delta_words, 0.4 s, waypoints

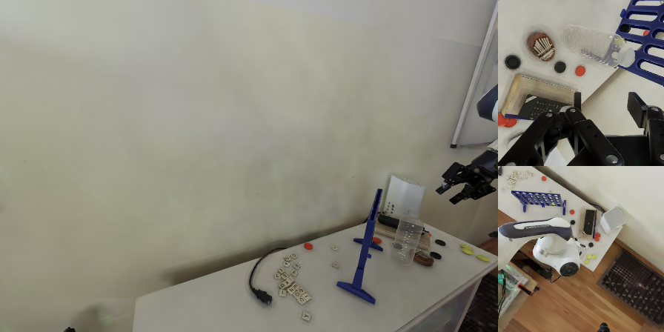R 650 284 592, -50 84 22, -84 -53 11, 55. Camera 539, 0 30 95, 100 -1 0

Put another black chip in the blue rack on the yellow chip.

R right 76 down 55 away 24 tipnear 25 cw 37 tipleft 18 close 1
